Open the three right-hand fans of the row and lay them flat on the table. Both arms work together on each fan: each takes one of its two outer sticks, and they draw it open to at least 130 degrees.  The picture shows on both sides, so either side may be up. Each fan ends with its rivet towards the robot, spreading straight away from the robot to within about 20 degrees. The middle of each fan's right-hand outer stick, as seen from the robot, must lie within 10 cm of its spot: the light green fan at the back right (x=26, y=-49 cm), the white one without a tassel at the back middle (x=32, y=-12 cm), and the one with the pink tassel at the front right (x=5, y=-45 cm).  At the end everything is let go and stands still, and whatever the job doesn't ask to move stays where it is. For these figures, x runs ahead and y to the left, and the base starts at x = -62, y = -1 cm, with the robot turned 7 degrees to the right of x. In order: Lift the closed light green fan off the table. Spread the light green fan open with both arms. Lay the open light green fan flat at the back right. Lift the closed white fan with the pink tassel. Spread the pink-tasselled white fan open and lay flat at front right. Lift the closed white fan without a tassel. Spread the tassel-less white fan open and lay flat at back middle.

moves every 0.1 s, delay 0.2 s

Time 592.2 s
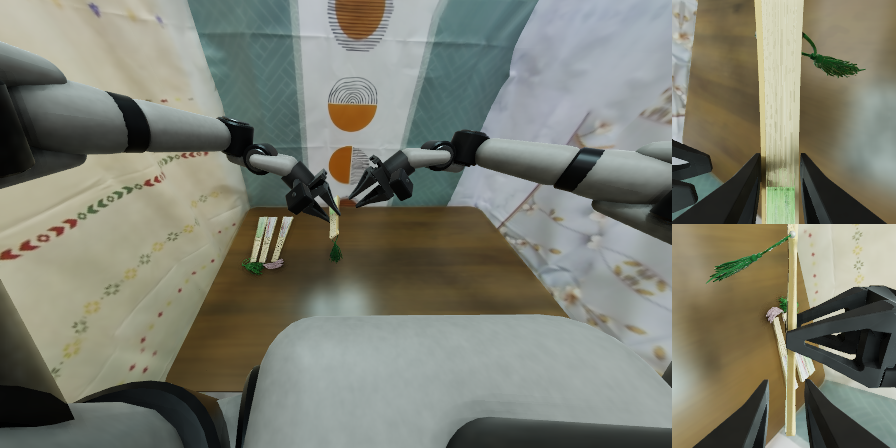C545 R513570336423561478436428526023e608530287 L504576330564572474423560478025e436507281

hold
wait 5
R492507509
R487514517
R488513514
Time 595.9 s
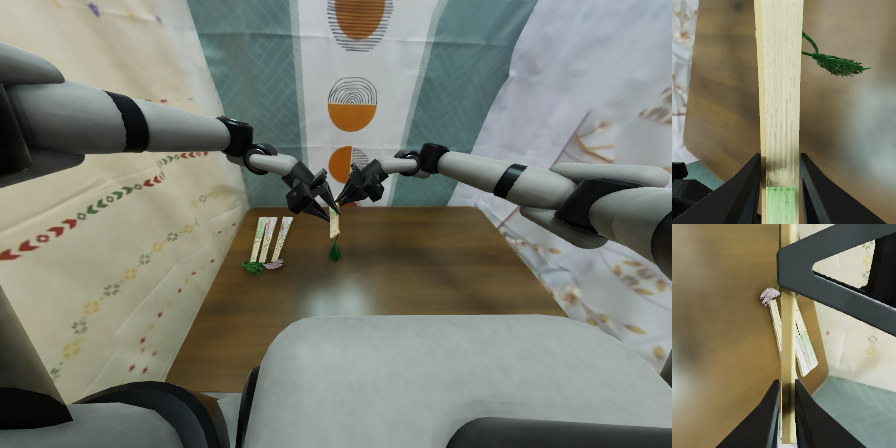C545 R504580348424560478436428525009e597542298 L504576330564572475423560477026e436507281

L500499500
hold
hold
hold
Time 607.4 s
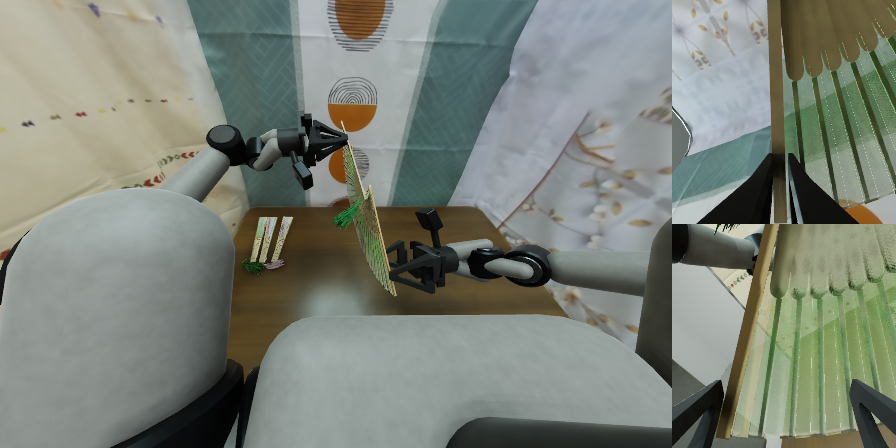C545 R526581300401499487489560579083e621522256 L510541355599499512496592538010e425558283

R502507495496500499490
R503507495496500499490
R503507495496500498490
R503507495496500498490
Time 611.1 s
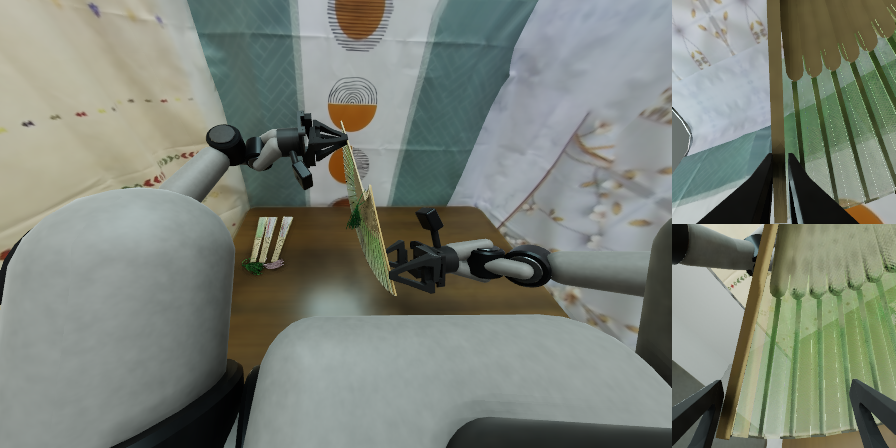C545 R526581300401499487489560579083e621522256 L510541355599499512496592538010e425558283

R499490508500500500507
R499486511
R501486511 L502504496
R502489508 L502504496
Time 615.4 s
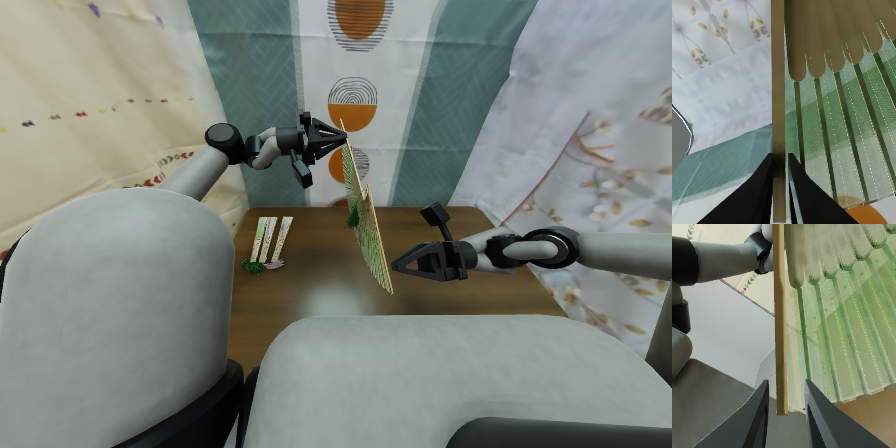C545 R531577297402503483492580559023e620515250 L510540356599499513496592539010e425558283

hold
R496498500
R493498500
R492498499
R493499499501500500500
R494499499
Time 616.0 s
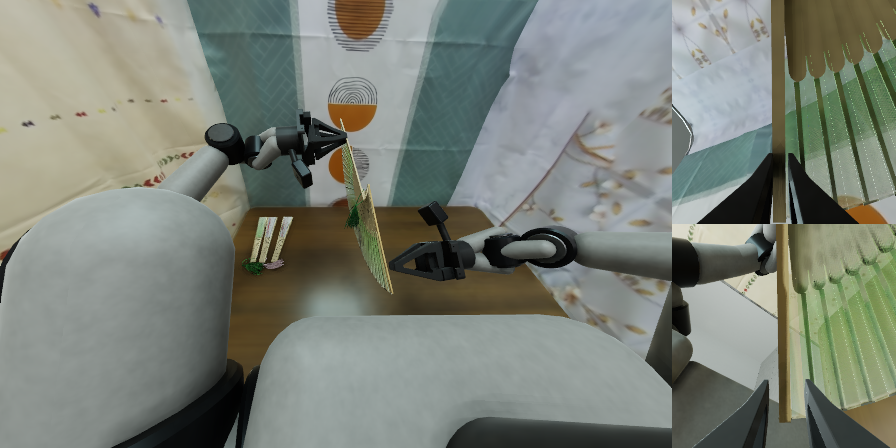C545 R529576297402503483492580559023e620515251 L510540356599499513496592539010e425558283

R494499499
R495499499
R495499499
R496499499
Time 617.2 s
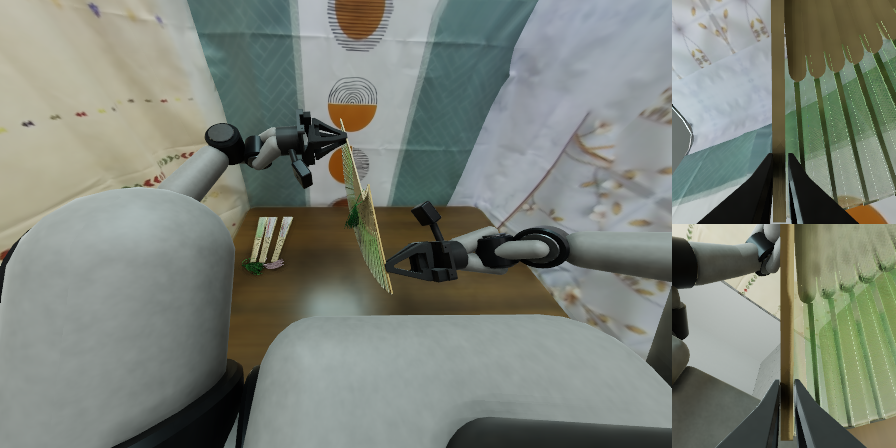C545 R526576296402503482491580560009e620516252 L510540356599499513496592539010e425558283

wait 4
R499503502504501501491 L500500499
R497507504508501502491 L500500498
R495511506512501503491 L501501496500501501492
R494513506513501503491 L501501495501502501492e506513501
R495509503508500502491 L501501496e507515502
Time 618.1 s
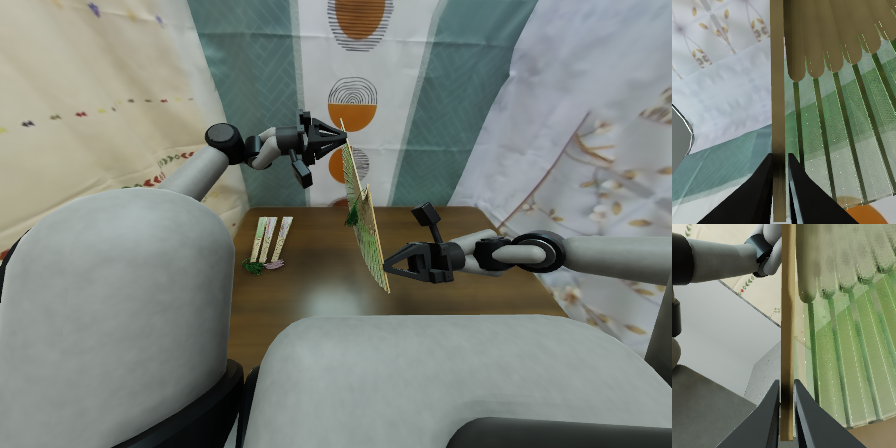C545 R525578298401502484491573568009e620518254 L510540356599499512496592539010e425559283

R496507503506500502491 L501503497
R497508504507500501491 L502502497499501501492
R496506504507500502491 L502500497
R496505503506500501491 L501499497501501501492e504506502
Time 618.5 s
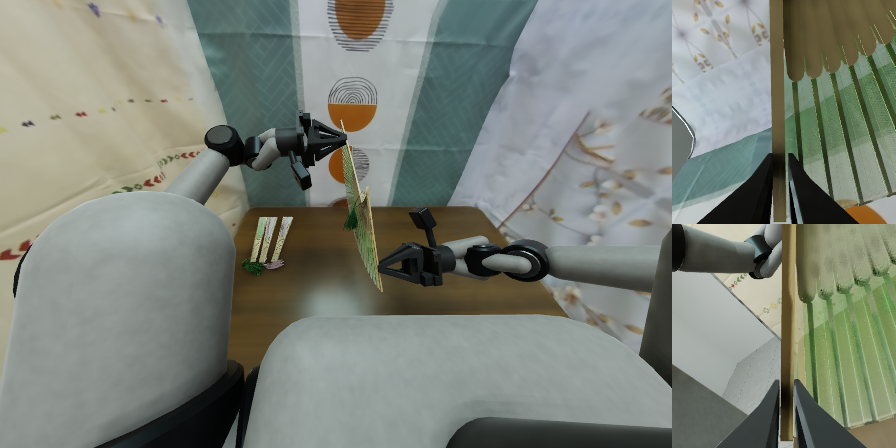C545 R524582300401501486490565575009e620522257 L510541355599499511496592540010e426562283

R497503502504500501491 L501499497e505507502
R498503502504500501491 L502500497
R498504502505500501491 L501501498499501501492
R497503502505500501491 L501501497
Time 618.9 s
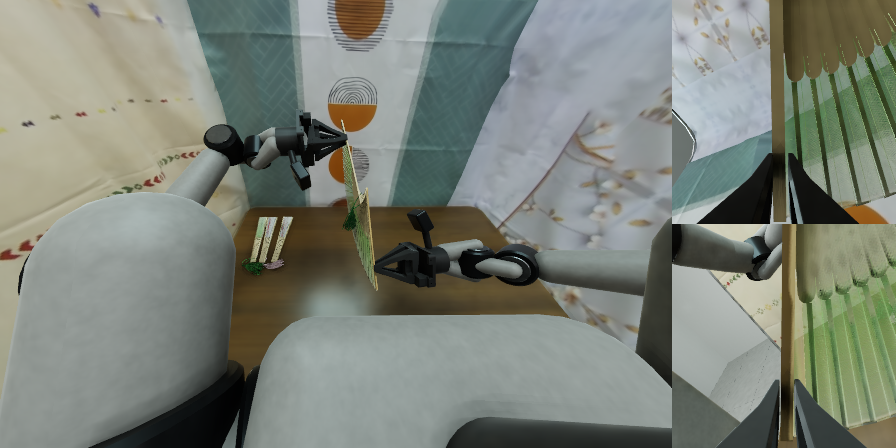C545 R523584301401500487489559580009e620525259 L510541354599500510496591541010e427563283

R497503502504500500491 L501500497
R498502502503500500491 L501500498
hold
hold
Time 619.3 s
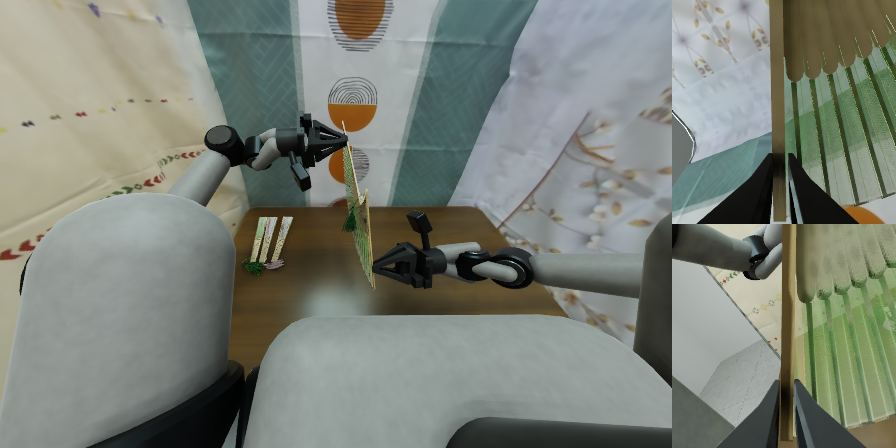C545 R522585302401500488490555583009e621527260 L510541353600500509496591540010e427563283

hold
hold
hold
hold
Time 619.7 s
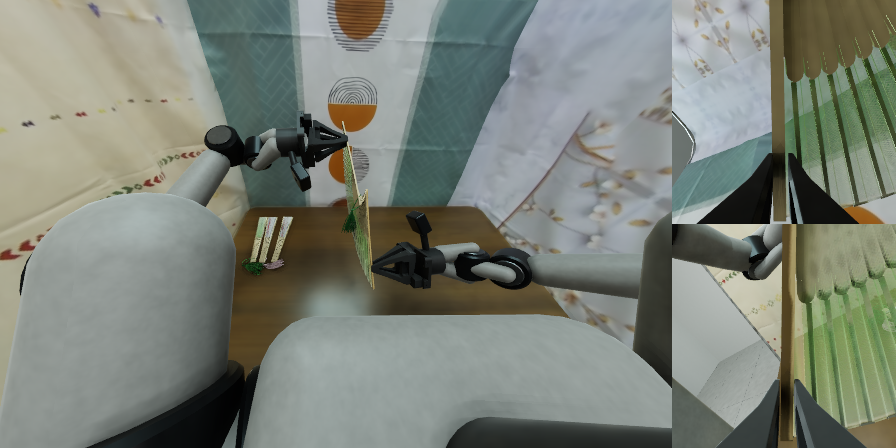C545 R522585302401500488490555583009e620527260 L510541353600501509496591540010e427563283

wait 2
L500499499500501500516
L500499499500501500516
L500500500500500500514
L500498501
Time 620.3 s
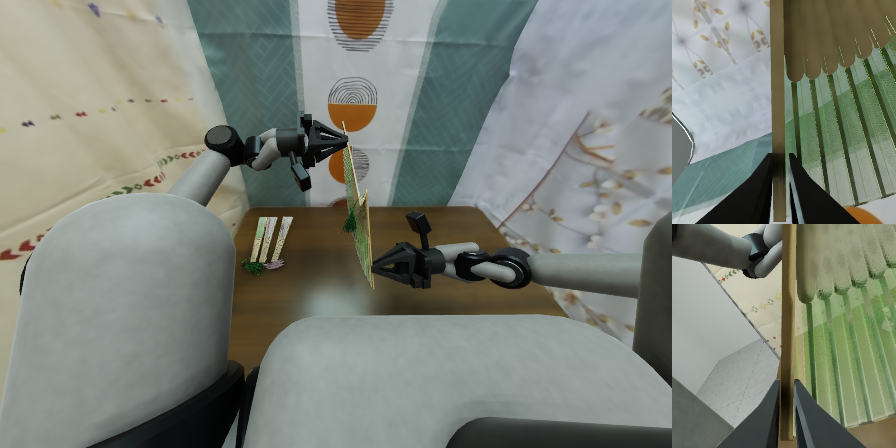C545 R522585302401500487489554583009e620527260 L510541353600501508496591540022e427563283

L499498501
L500498501
hold
L495498501
L490499500
L478490497500500504527
L469482494499501508527
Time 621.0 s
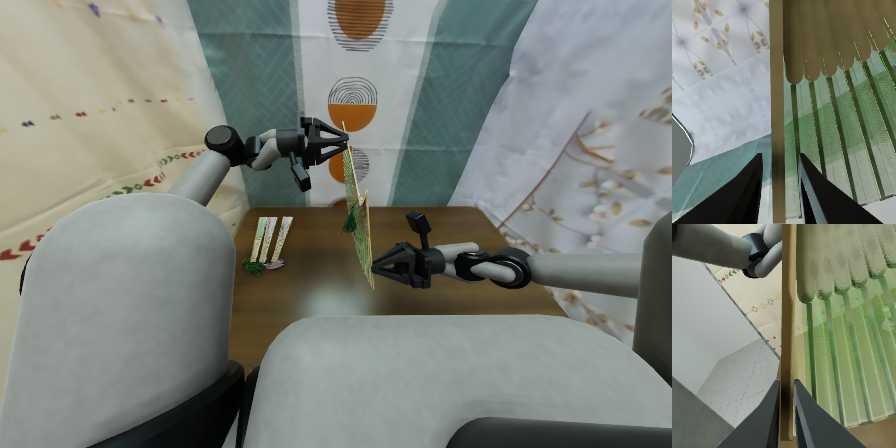C545 R522585302401500487489554583009e621527260 L510541353600501509495591540023e426562283

L457472496500500513517
L452465495502499516500
L469477497502499511500
L489491499501499504500
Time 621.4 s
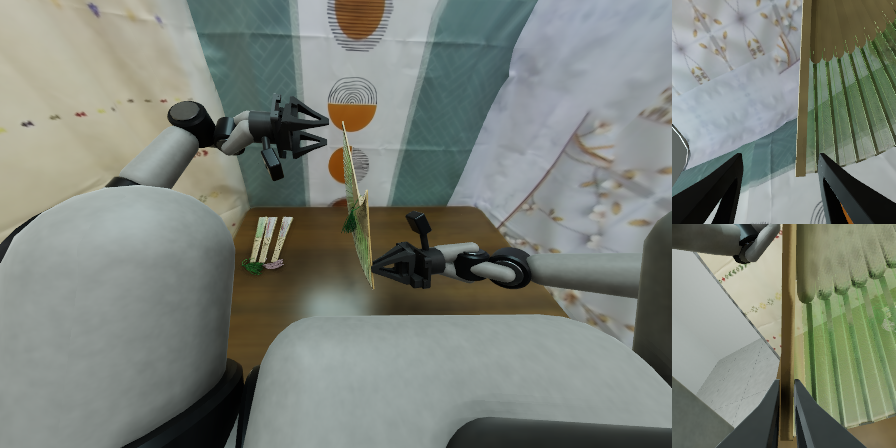C545 R522585302401500487489554583009e620527260 L495532350599515507484590539049e421550280

L500503499
L500505499
L501502499
hold
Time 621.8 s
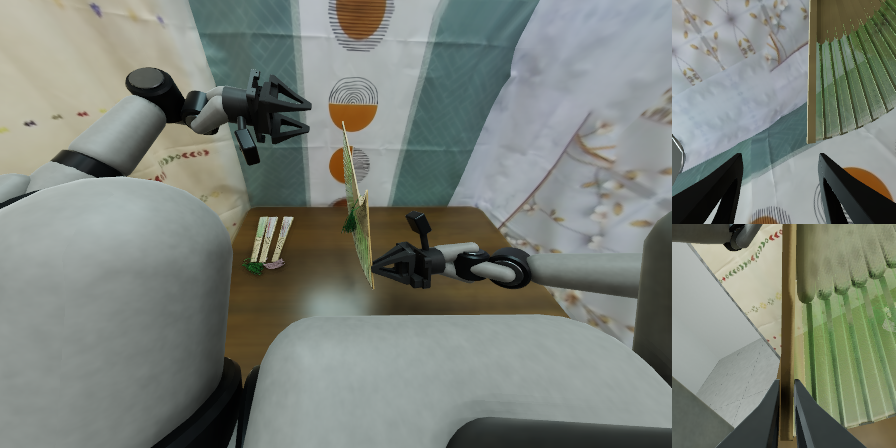C545 R522585302401500487489554583009e621527260 L491529350598518509480589540049e419542279

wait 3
R513503497501499498491
R525506495501499497491
R536509495502500493491
R538507496503499490491
R539505496503499488491
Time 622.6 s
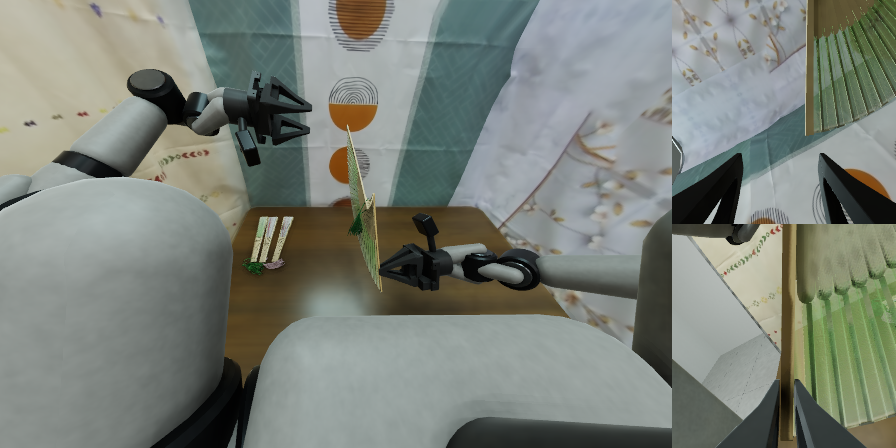C545 R529588301401504486491554584009e621524257 L492530350598518509480589540049e419542279

R527504497501499492491
R528503497502499492491
R532504495502498490491
R540504496503499487491
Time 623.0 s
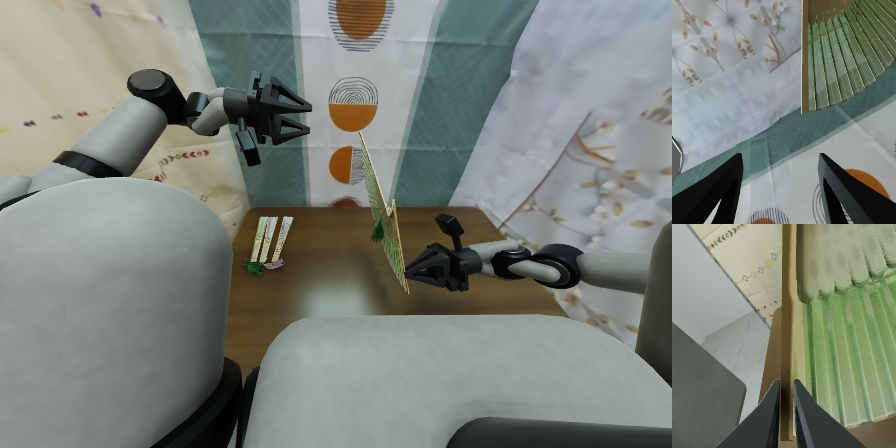C545 R541589300403516485495552586009e620517250 L492530350598518509480589540049e419542279

R528503498502500491491
R527501498502500491491
R532502496502498490491
R541501497503499487491
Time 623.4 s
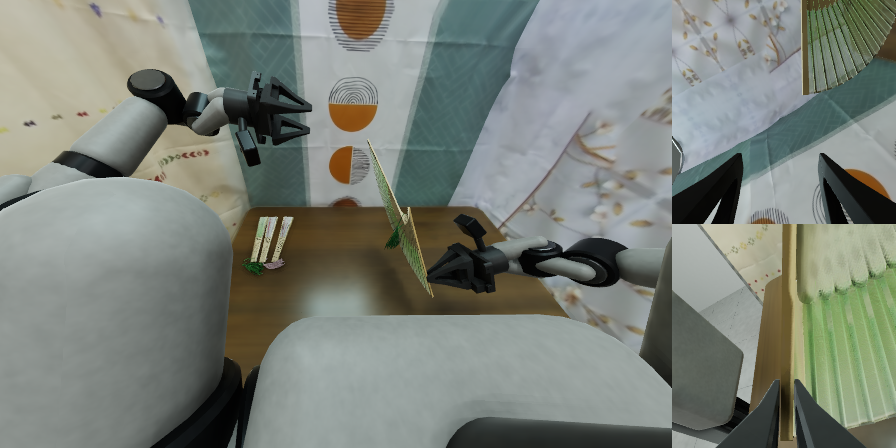C545 R553591298406530484501549587009e619511244 L492530350598518509480589540049e419542279

R529501499502500491491
R527500497502499491491
R532500496503498490491
R540499497504499487491
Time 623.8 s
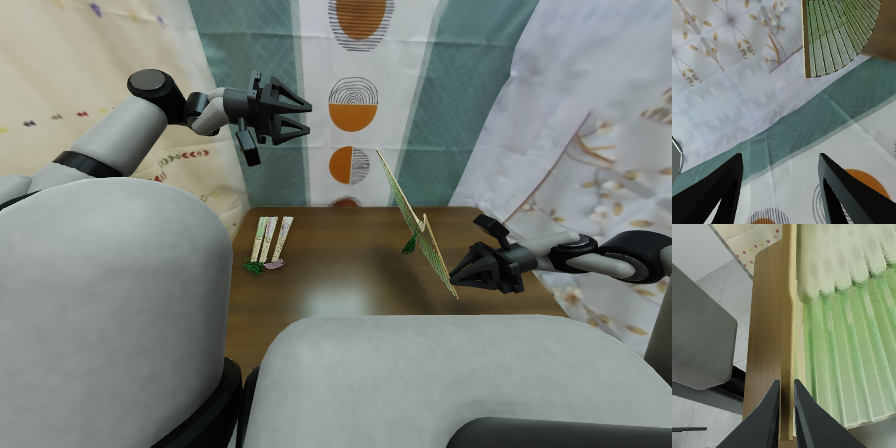C545 R565592297411543484506546589009e617507239 L492530350598518509480589540049e419542279

R529499498502500491491
R527498497502499491491
R532499496503498489491
R541499497504499487491
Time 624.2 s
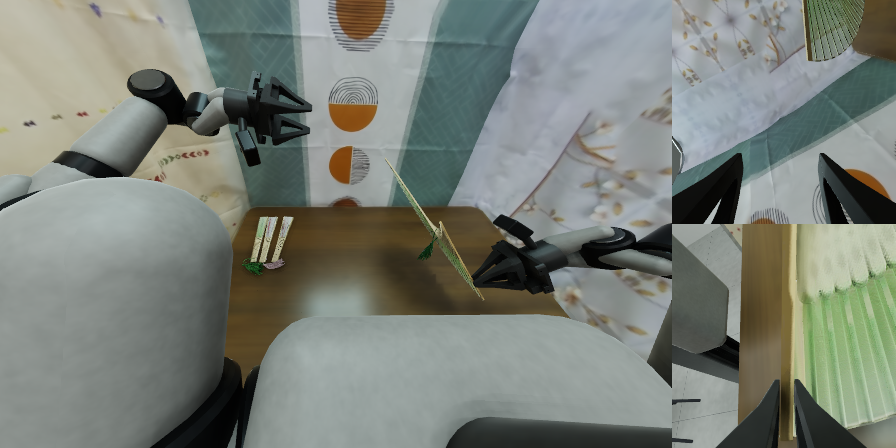C545 R577592296418555484510541591009e615505235 L492530350598518509480589540049e419542279

R527499498502499491491
R525500498502499491491
R531501497503498488491
R535501496504498487491
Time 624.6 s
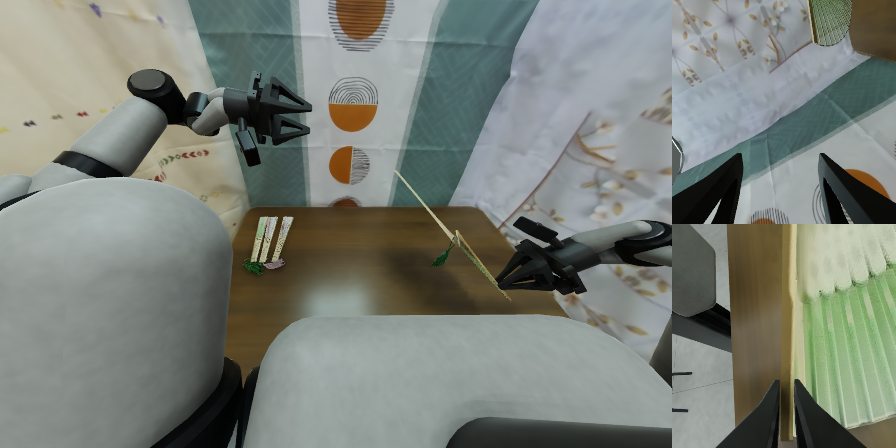C545 R589593295427567485515536592009e614503232 L492530350598518509480589540049e419542279

R538501497504499486491
R537502497504498486491
R534501498504499487491
R534500497505499487491
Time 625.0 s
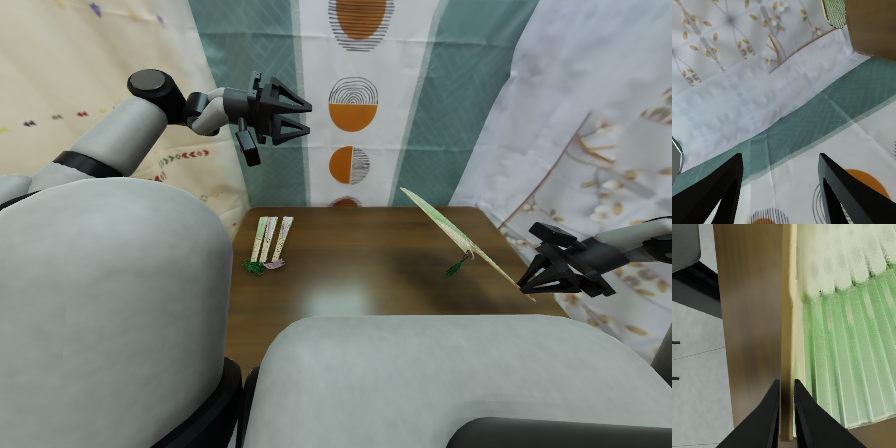C545 R602594294440579486518530594009e613501230 L492530350598518509480589540049e419542279

R536500496505498485491
R531499497504499487491
R531499497504499487491
R535499496505498484491
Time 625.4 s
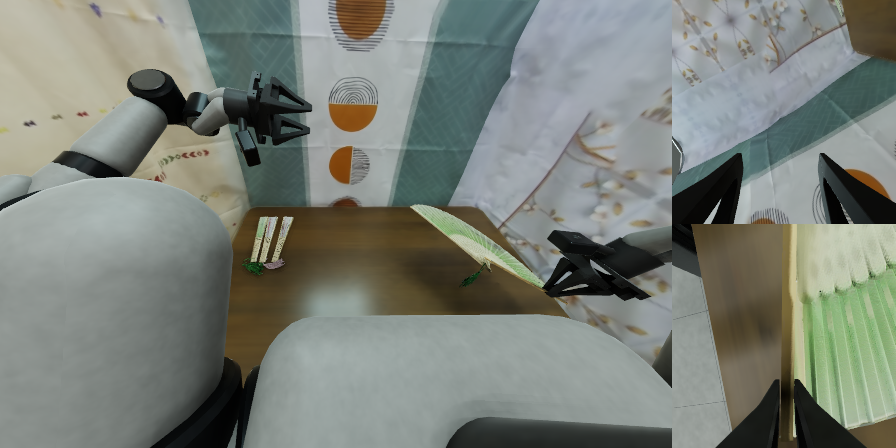C545 R617595292458590490521520596009e611500226 L492530350598518509480589540049e419542279

R529498497504498487491
R528497496504498487491
R533499495505498484491
R525498495503499488491
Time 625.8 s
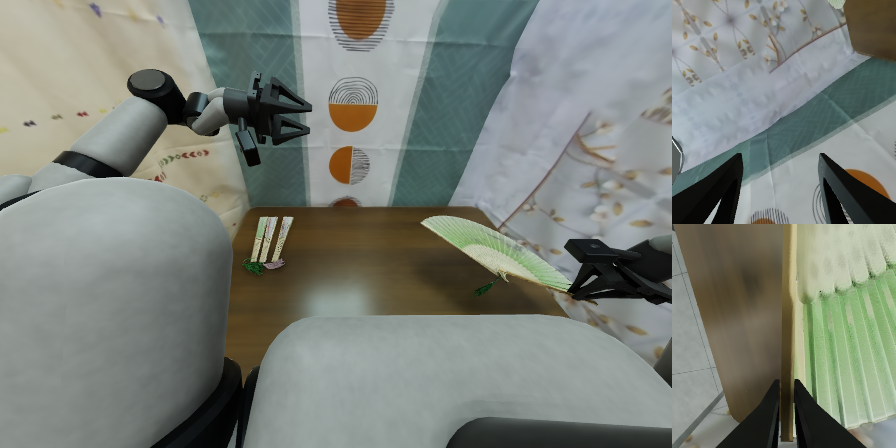C545 R629596291476597494521511597009e610499224 L492530350598518509480589540049e419542279

R522505501503499488491
R525513507504498485491
R512518517502499490491
R495520524
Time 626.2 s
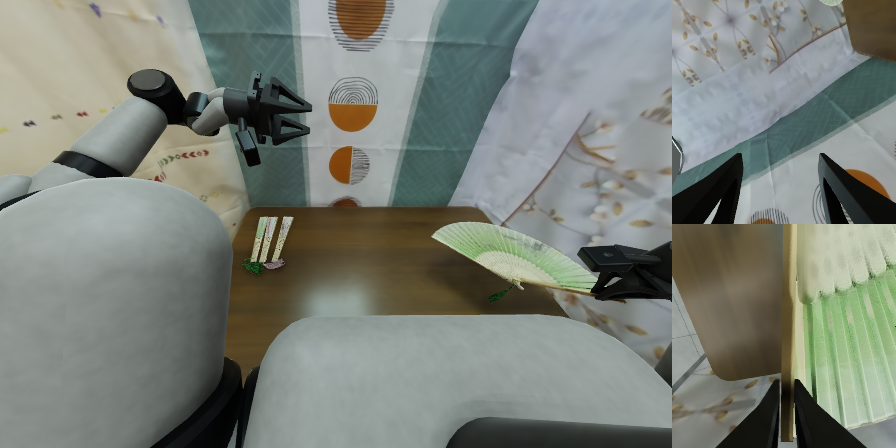C545 R642596292498600501520499598009e610499224 L492530350598518509480589540049e419542279

R488521532
R492513524
R495511524
R494513527
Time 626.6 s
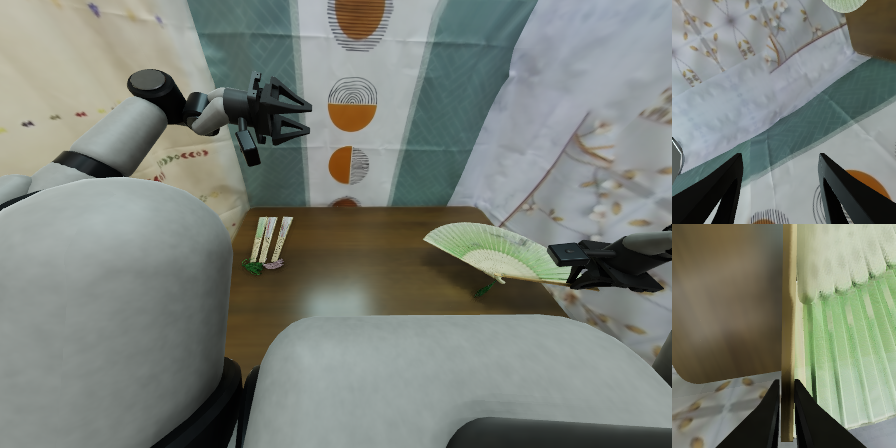C545 R639603302500600500519500598009e614502232 L492530350598518509480589540049e419542279

R491515535
R490511524
R494511523500496501491
R498513527499493501491
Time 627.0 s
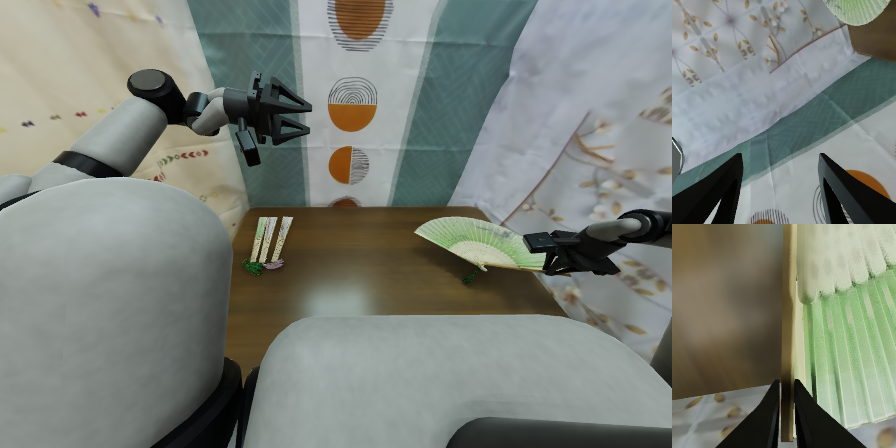C545 R637607312500600500519500598009e617506240 L492530350598518509480589540049e419542279

R496515534499490502491
R492512523499492503491
R494513521499492502491
R497513526498491502491
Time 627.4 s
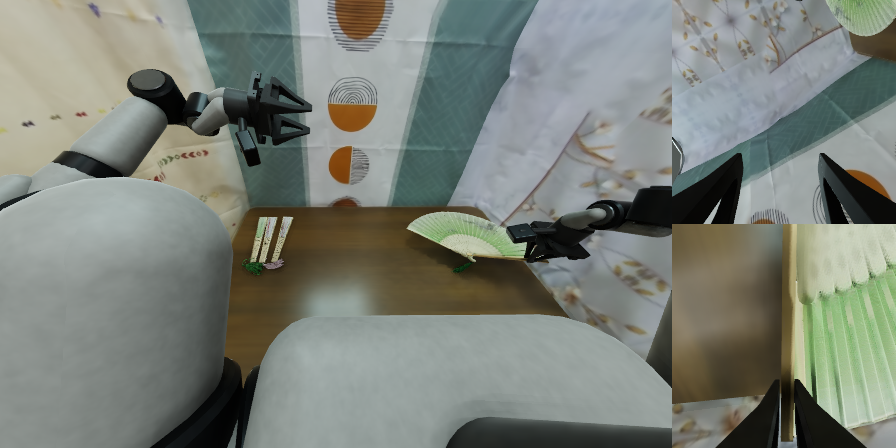C545 R635611325498600501509499600009e620512251 L492530350598518509480589540049e419542279

R495515534499489502491
R491513523499491502491
R492514520498491502491
R494513526498490502491
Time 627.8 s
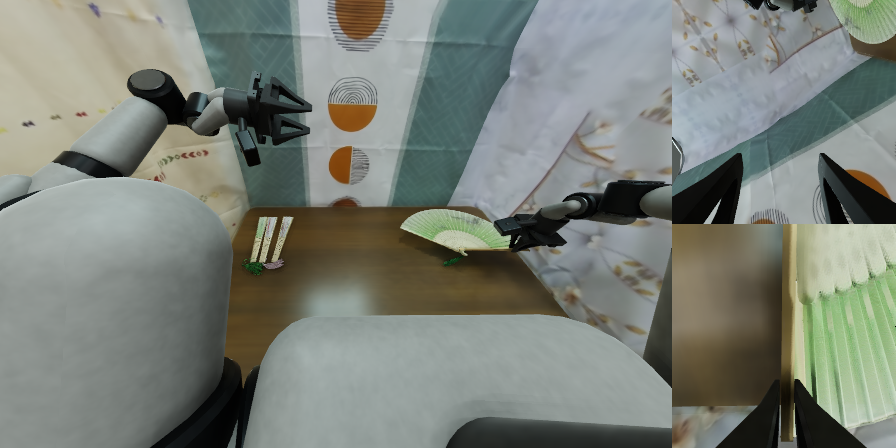C545 R635615335496600500499500600009e620519259 L492530350598518509480589540049e419542279

R494513535499489502491
R489513522498491503491
R489515520498492503491
R492515525498490502491
